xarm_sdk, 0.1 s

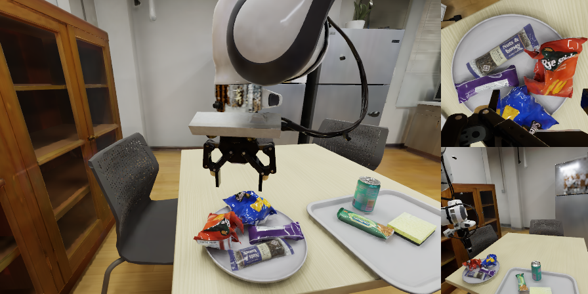R 531 205 177, 1 -4 -100, 54 84 -3, 88. Camera 196 364 394, 90 -31 -32, -33 -95 0
arm.set_servo_cartesian([531.1, 204.7, 177.3, -178.2, 2.0, 147.5])
arm.set_gripper_position(850)

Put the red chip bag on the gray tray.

arm.set_servo_cartesian([582.2, 223.9, 116.4, -179.7, -0.1, 143.9])
